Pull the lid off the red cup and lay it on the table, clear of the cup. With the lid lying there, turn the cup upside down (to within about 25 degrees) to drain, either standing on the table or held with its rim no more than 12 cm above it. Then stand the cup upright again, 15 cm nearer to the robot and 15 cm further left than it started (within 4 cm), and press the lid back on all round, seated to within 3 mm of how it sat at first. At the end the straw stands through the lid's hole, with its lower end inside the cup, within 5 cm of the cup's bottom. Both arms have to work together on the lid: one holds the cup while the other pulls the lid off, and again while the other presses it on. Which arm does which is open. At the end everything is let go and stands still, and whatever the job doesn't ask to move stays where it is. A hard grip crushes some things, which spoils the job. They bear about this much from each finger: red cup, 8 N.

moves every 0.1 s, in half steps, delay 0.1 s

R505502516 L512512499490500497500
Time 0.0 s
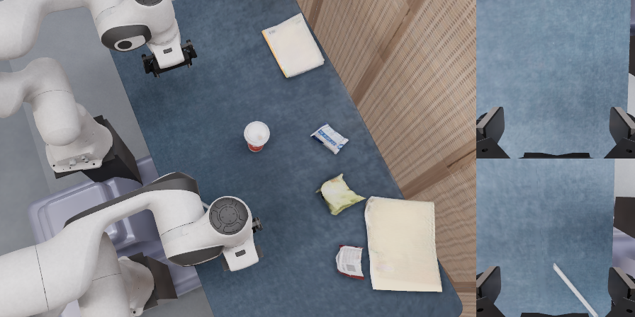C573 R499775287502600501406502466085e386693248 L456777406502600500406502466085e344693366

R509504536503500500500 L524524499482500493500
R517508560504498502500 L541540502473500490500
R520510567505498504500 L546546501472500489500
R518506554 L539534499476500491500
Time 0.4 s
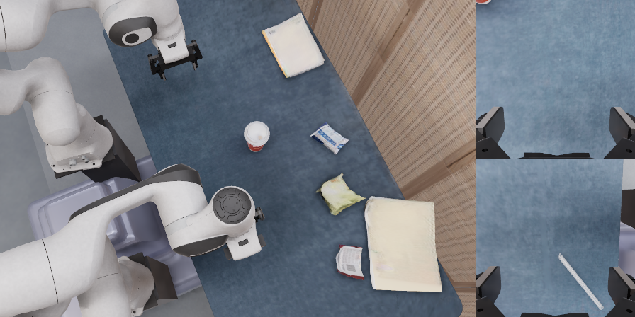C573 R500776293502600503406503465085e389692249 L460781406506599489406502465085e348691369

R516506553 L539532499478500491500
R517506560504500502500 L542534496474500489500
R516508558 L539536499477500489500
R519510556502500503500 L538540502477500492500
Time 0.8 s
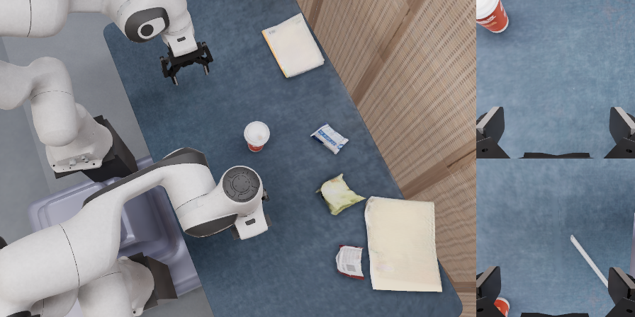C573 R504778307500600506406502465085e398688252 L469790406514594469407502465085e359687378

R518506559504500502500 L545534497473500490500
R514506557 L540534500476500491500
R516510555502498503500 L538538502478500491500
R518510559 L544534495474498489500
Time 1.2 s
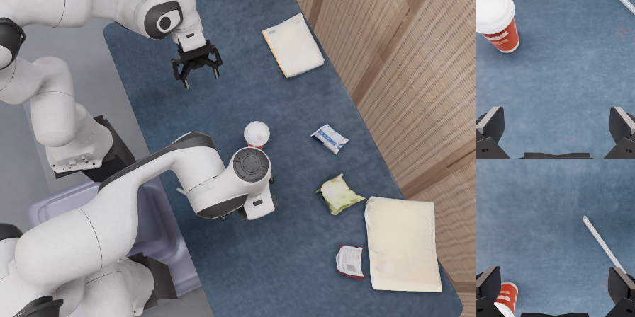C573 R507780318498600508407501464085e407686256 L476798406520586454407502464085e374686384

R517508557504498502500 L538534497476498491500
R517510557 L540540503478500491500
R516510555504500502500 L542534496474500489500
R513510555 L539532499476500491500
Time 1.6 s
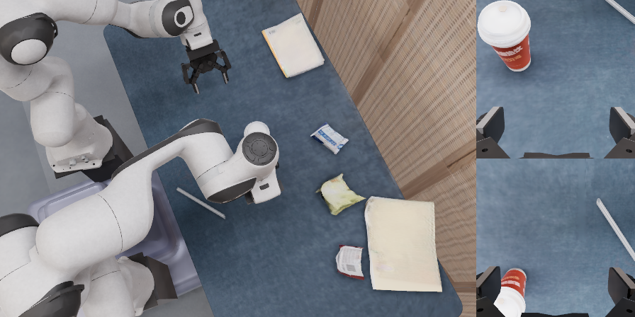C573 R510781328497599510407501463085e414685260 L483805405525578442407502463085e386686388

R517514557504500502500 L537542500477500492500
R520512557504500502500 L542536496474500489500
R516510555 L536534498477500489500
R516514558502500503500 L536540501477500489500
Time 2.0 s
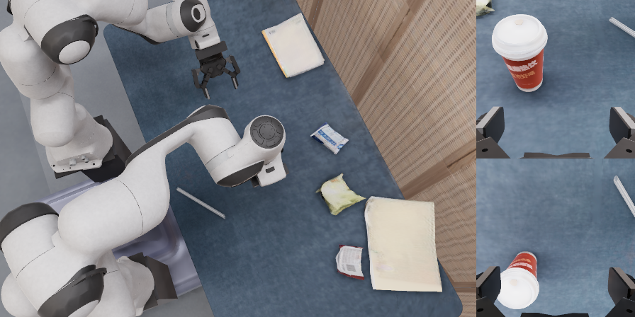C573 R514784341496599512407501463085e423685266 L491814404530562428407501462085e407692392

R518514559504500502500 L541536495474498489500
R516512553 L535536497477498492500
R516518555504498502500 L535544497478500491500
R517518557 L541536492473500487500
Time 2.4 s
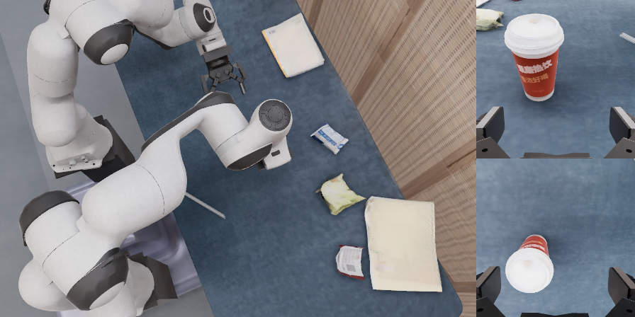C573 R517787352494599515407500462085e432687272 L498822403534547419408500461085e422702398

R514518552504498502500 L534534495477500489500
R513520545 L525538497480500493500
R512516533503500500500 L524522492482498493500
R511518534 L524522492482498493500
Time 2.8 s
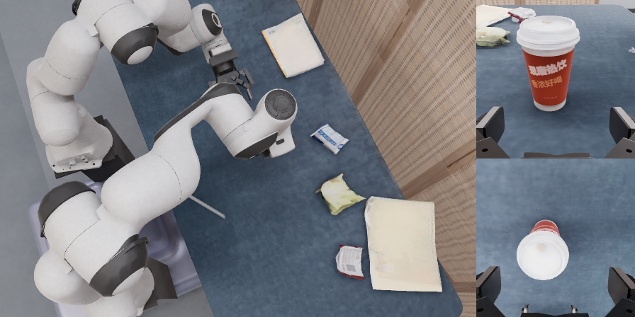C573 R519791362493598517408500461085e439689277 L504829402537532413408500461085e433713404

R508518531 L518528494488500494500
R508512524501500502500 L515518497489500496500
R506512515 L512510496490500497500
R504514509 L508510497490500497500
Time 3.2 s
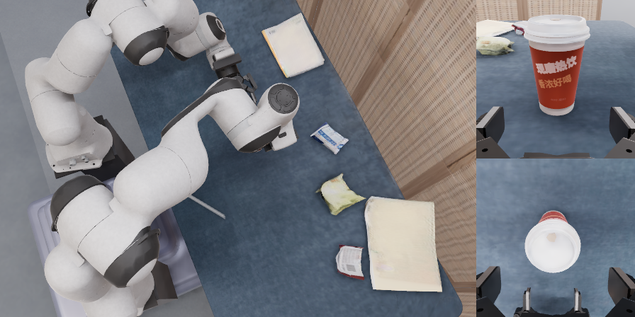C573 R521794368492598518408500461085e443691280 L507833400538522410408500461085e437720408

R503514508 L506512495492500496500
R503512510503500500500 L508510497492498496500
R502514509 L506510495492498496500
R503514508 L506510495493500498500
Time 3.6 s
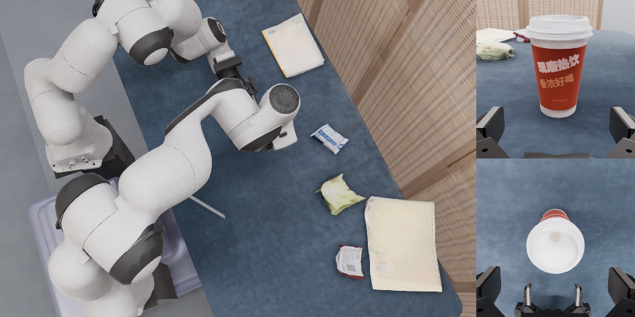C573 R521796369492598518408500461085e444692281 L508835399539517409408500461085e439724410

R501508504 L506506498
L506500501
hold
hold
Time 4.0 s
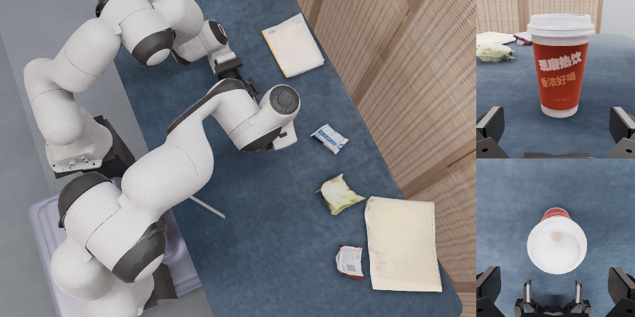C573 R521798370492598519408500461085e446693282 L509837399538514409408500461085e440727411

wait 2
R496522508 L509508471
R492542516 L516516444
R493538515 L513516453
R496534511 L516508458
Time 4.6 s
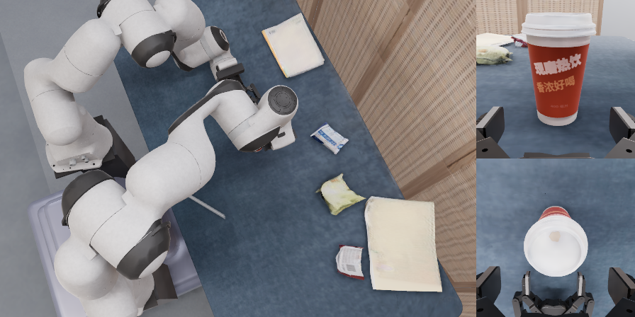C573 R520803372492598519408500461085e447694283 L511838392538514409408499461085e441727409

R496534508 L522500459
R492552513 L527502435
R496540511 L519506451
R499524506 L513502468
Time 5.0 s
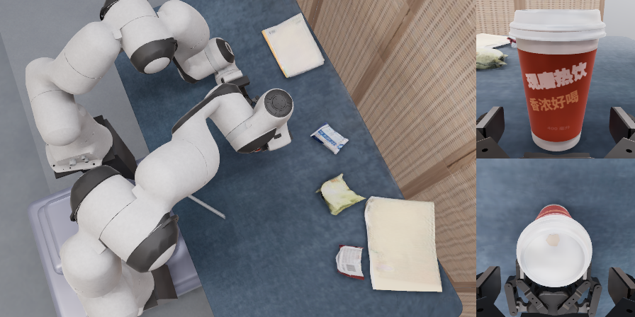C573 R519811374491598519408500461085e450696286 L515839381538514409408499461085e442726405

R500516500 L513498478
R498526501 L515500464
R500526503 L515504464
R501516504 L511502477
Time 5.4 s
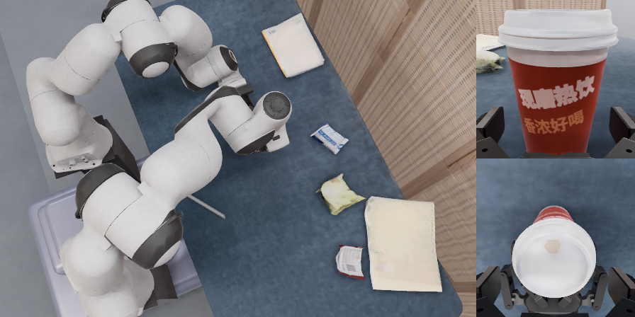C573 R518815374492598519408500461085e452697287 L517839376539513409408499461085e443726403

R500510503 L506500488
R500510503 L506500488
R500512500 L507502485
R500512500 L507502485
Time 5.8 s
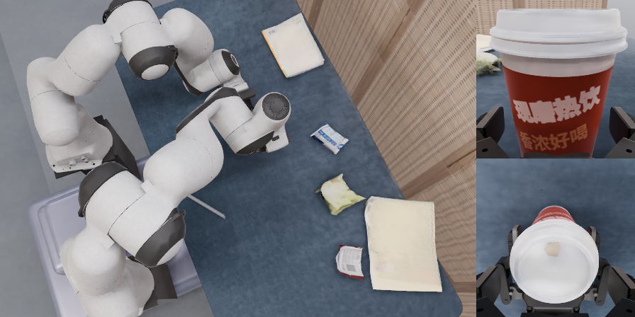C573 R518818375492598519408500461085e453698288 L519839371539514409408499461085e444725401

R500512500 L507500485
R501510502 L505500486
R501506502 L504500492
R500502500
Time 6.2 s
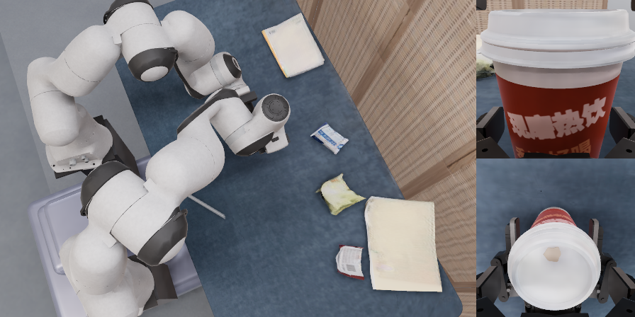C573 R518820375492598519408500461085e454698289 L520839369539514409408499461085e444725400

hold
hold
R500502500 L500502500502500499471
R500504500 L500502500502500499471
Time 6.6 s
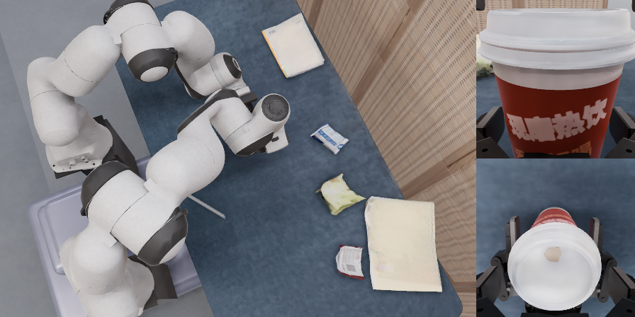C573 R518820375492598519408500461085e454698289 L520839369539514409408499461083e444725400

R500504500500500500473 L500502500500500500475
R500502500500500500473 L500500500500500500484
R500500500500500500476 L500500500500500500493
R500500500500500500486
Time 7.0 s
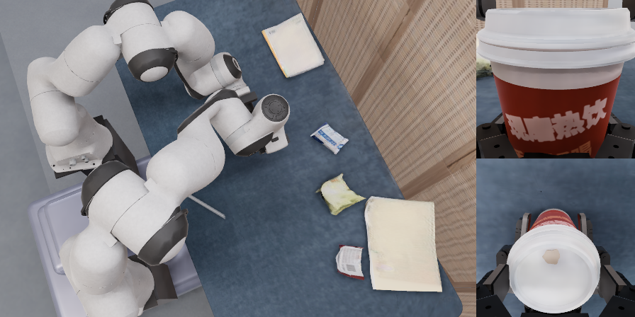C573 R518820375492598519408500461072e454699289 L520839369539514409408500461056e444725400

R500502500500500500491
R500502500500500500491
R500496500500500500492
R500492500
R500486500
R500482500
R500476500
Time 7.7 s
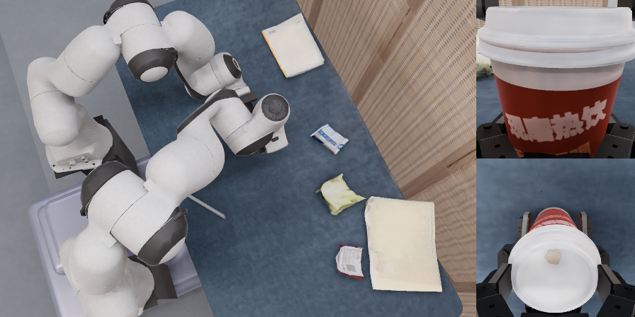C573 R518819375492598519408500461066e453698289 L521839369539514409408500461056e444725400

R500474500
R500478500
R500488500
R502488499
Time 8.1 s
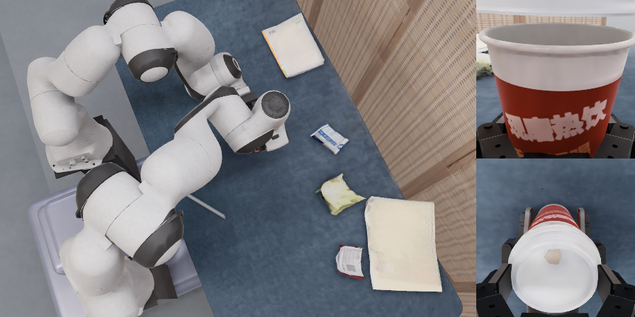C573 R518815375492598519408500461066e452697288 L520839369539514409408500461056e444725400

R502486499
R502480499
R499482498
R499490498
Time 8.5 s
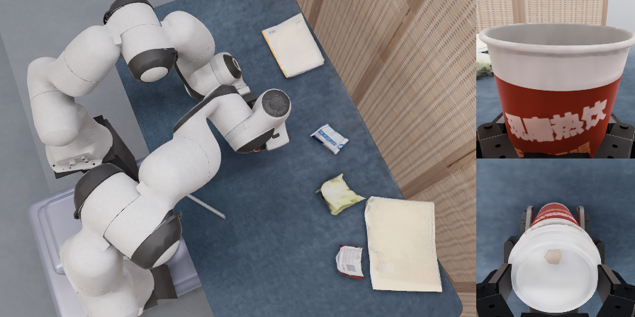C573 R518813375492598519408500461066e451697287 L520839369539514409408500461056e444725400

R500494500
hold
hold
hold
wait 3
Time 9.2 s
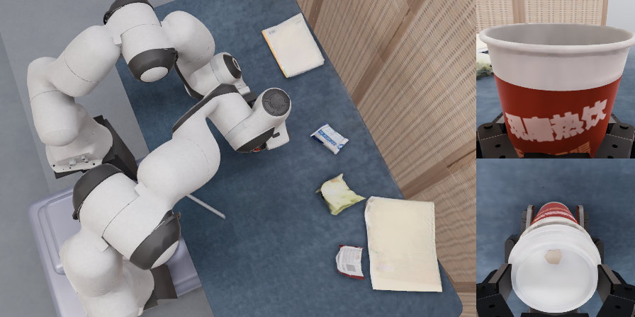C573 R518812375492598519408500461066e451696287 L520839369539514409408500461056e444725400

R503496498 L498492501
R508494497 L496484501
R512488493 L479478508
R515484494 L462478513
R512486493 L444480522
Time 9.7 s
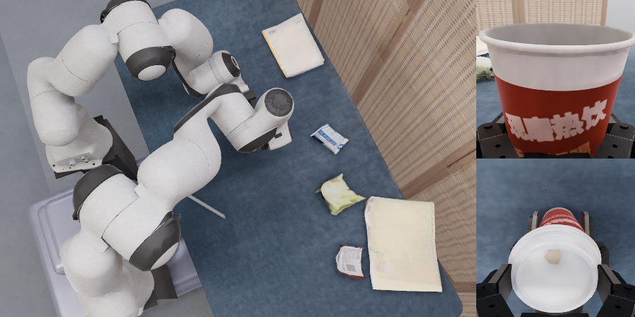C573 R520811374492598519408500461066e451696286 L518836370539514409408500461056e442723400

R508490497 L435480523
R504496499 L443482520
R503516500 L445482520495500504500
R502536499 L443480520490500510500
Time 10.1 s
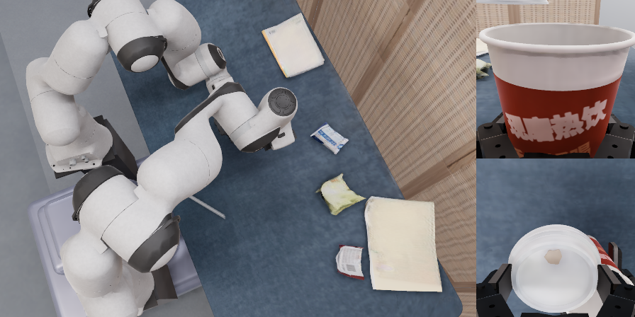C573 R521809374492598519408500461066e451696286 L507833375539514409408499460056e437717402

R502544499 L445482520490500510500
R503554500 L448480521491500512500
R504560502 L452478516489500516500
R502576503 L447476516485500516500
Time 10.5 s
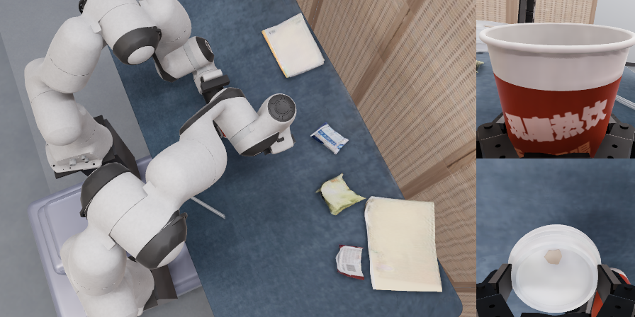C573 R521818373492598519408500461066e454698288 L496830379538510408409487460056e434714405

R502552503 L465484513490500510500
R503546500 L468482514492500509500
R503552500 L461478511488500514500
R502578499 L446470518485498516500
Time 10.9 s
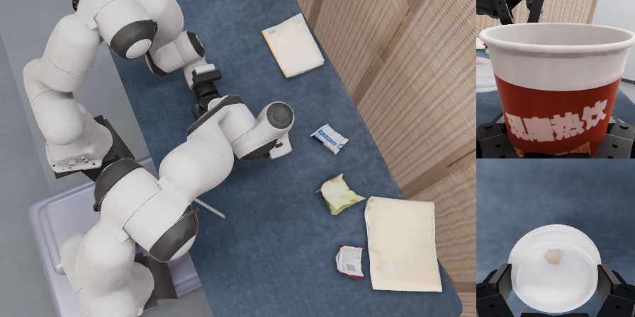C573 R521829373492598519408500461066e459703291 L488826382538505408411475462056e431713408

R503556500 L463480517493498510500
R504532502 L465474513491500512500
R504526502 L458464511486502518500
R500538500 L450464517486500515500
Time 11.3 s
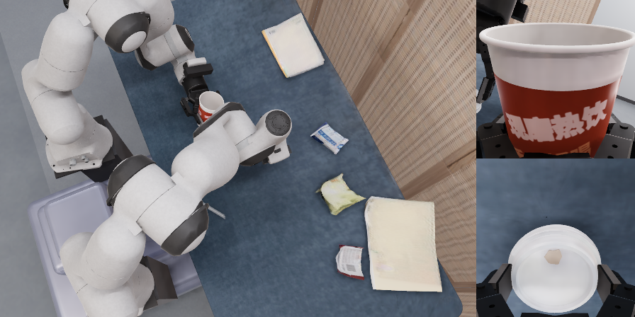C573 R521840373492598519408500461066e463707294 L479821385539501408415462464056e427710410

R503536500 L460466520488498514500
R504518502 L472470509486500515500
R504508502 L484482502492502509500
R503510500 L491494502487502532500
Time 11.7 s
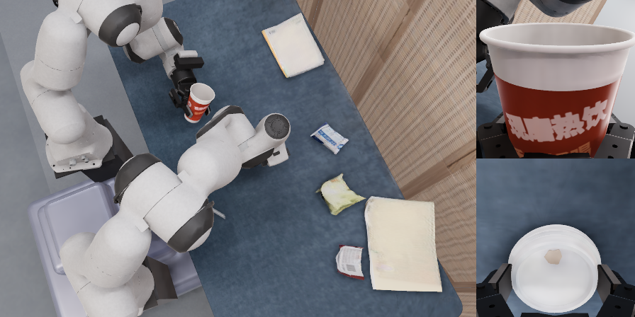C573 R521845373492598519408500461066e466710296 L472815388539496408420450468056e422707411

R503510500 L500498500475502561500
R504506502 L502498499466504582500
R504504502 L502496499462504593500
R503504500500498500519 L503496500458504595500
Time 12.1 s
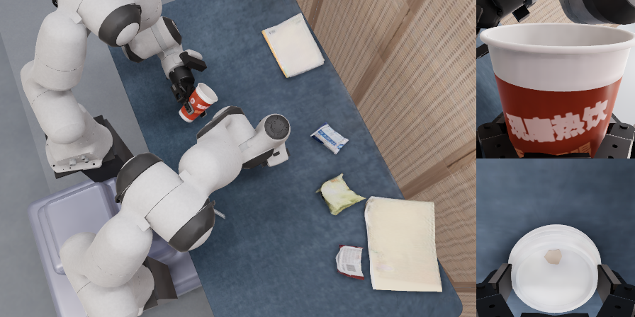C573 R521846373492598519408500461066e466710296 L471815388539496408454413484056e422707410

R502504499500498500519 L503496500460504597500
R503502500500500500519 L503498500462502593500
R503500500500500500509 L504500499477502557500
L504498499476502558500
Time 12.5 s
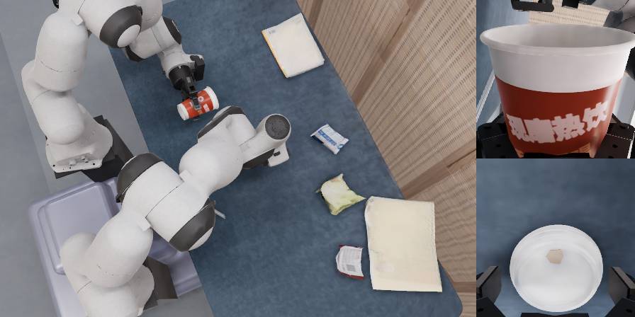C573 R522846373492598519408500461085e466711296 L471814389539497408518402511056e423707410

R499494498 L502498499463504585500
R500484500 L503498500460504597500
R500476500 L503498500467502579500
R499476498 L504498499476502558500
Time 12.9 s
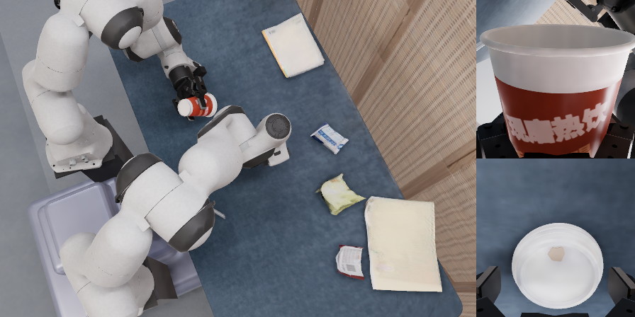C573 R522845374492598519408500461085e466710296 L471814388539496408569435532056e424707409

R498480497 L503498500482502543500
R498484497 L503498500485500536500
R498486497 L503498500489500528500
R499486498 L502498499485502533500
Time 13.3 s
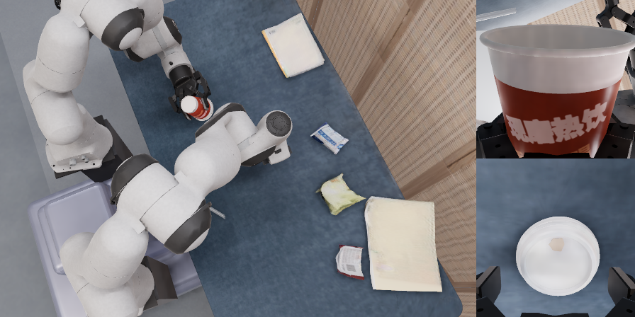C573 R522842374492598519408500460085e464708295 L471814389539497408585463538056e424707409

R498486497 L500500497480502547500
R498486497 L502500499482502543500
R498490497 L503498500493500520500
R498496497
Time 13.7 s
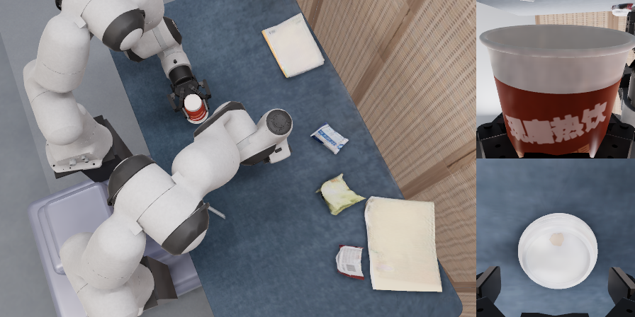C573 R522839374492598519408500460085e463707294 L471814389539496408592496539056e424707408

hold
hold
hold
hold
hold
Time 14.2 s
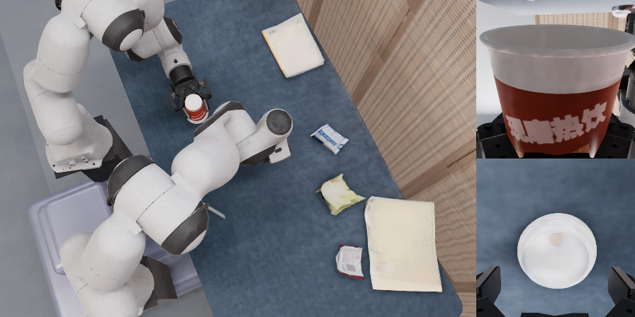C573 R522839373492598519408500461085e463707294 L471814388539497408592496539056e424707408

hold
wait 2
R497514502 L500502500513500471500
R495526504 L500502500525498439500
R498538504 L497502500534498418500
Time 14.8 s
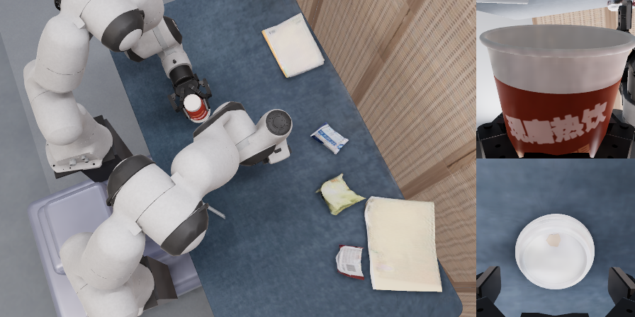C573 R521840373491598519408499461085e463707294 L472814388539497408590479539056e424707408

R502538503 L497502500538496407500
R504526502 L496502501542496405500
R504518505 L496500498542498405500
R502508503 L496502498542498402500
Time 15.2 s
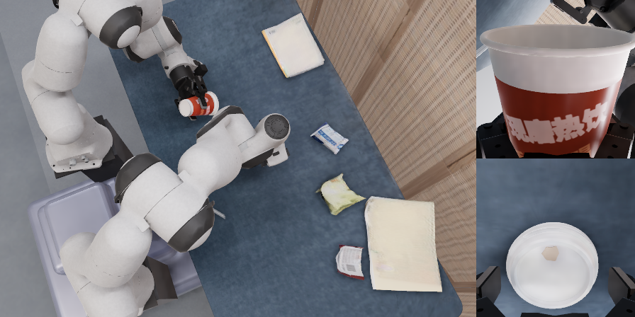C573 R521846373491598519408499461085e466710296 L472814389540497408551418525056e423707409

R502506503 L496502498542498402500
R504502502499500498473 L496504501540498406500
R504502502499500498473 L494502499523500443500
R503502500499500498476 L497500500524498442500
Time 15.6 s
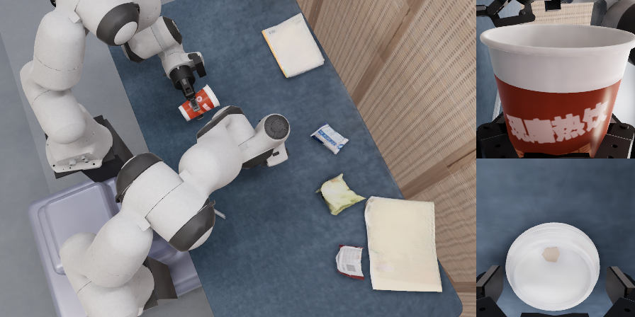C573 R521847374491598519408499461077e466711297 L472814388540497408488401498056e421706411

R503504500500500500486 L498500501536498414500
R502504499500500500491 L497500500540496403500
R502504499500500500492 L494502499536498414500
R502504499500500500492 L496502498533498426500
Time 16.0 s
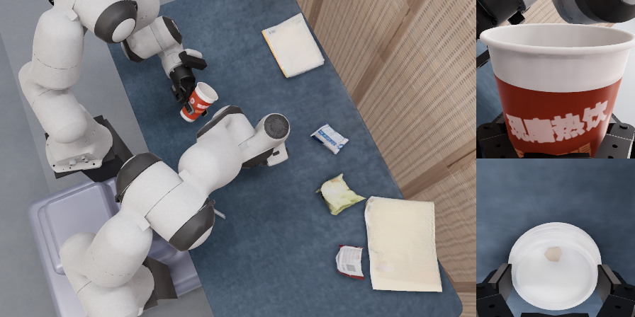C573 R521846374492598519408500461066e466710297 L472814389540496408435429474056e420706412

R500484500 L496516498524500455500
R500464500 L497530500515502479500
R494436502 L497540500515502484500
R487426502 L500542500516504481500
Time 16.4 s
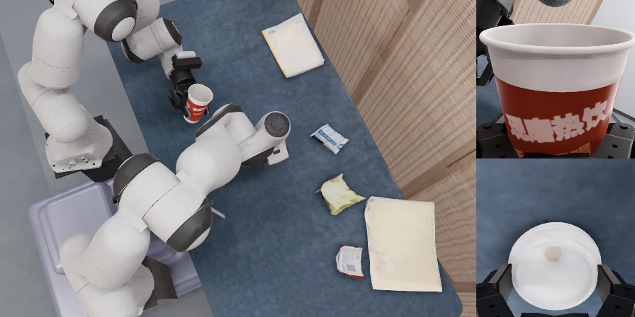C573 R521842374492598519408500461066e464708296 L471818388539500408417457465056e420707413

R482438503 L500536500515504484500
R476444505 L500536500515504484500
R472442509 L497540500517502483500
R470442510 L499536498515502484500
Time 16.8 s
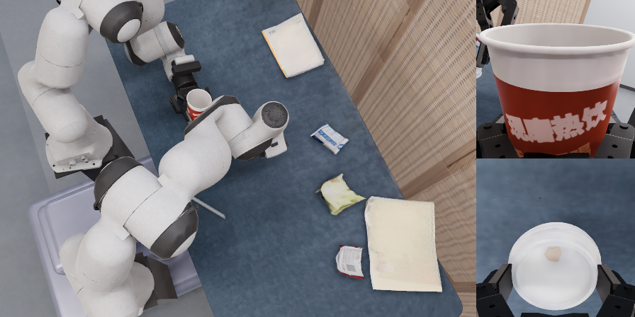C573 R518829375492598519408500461066e457702292 L471826388538507408412472462056e423710414

R461448514 L499536498515502484500
R455458516 L502538499517502483500
R453460517 L502536499515502484500
R450462517 L502528499512502486500
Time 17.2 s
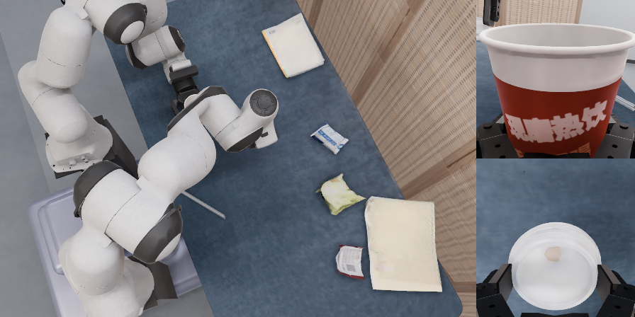C573 R510818379492598519408500461066e450697289 L471833388538513408409488460056e425711415

R446470518 L503522500512502489500
R444476519 L503518500510500490500
R441480521 L502514499504500495500
R441484521 L500510497
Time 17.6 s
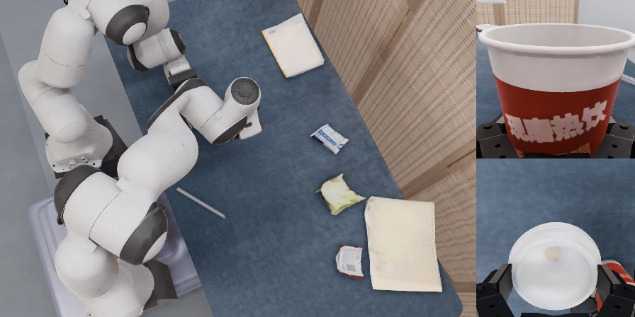C573 R500813383492598519408500461066e444694287 L471837389538518409408498461056e426712415

R443490520 L502508499
R441494524 L503506500
R439498522 L501506502
R442500523 L501508502
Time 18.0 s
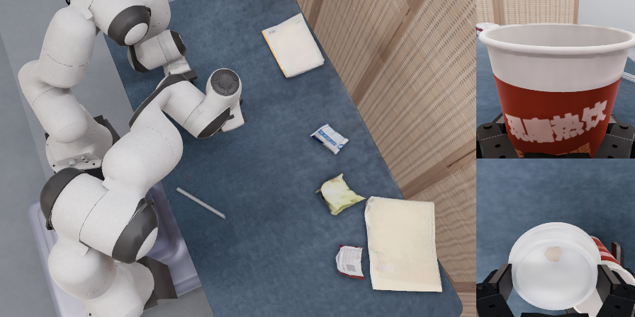C573 R486810388491598519408499461066e439692287 L471839388538517409408498461056e427713415

R449506518 L501506502
R461510514
R465512513
R471510514
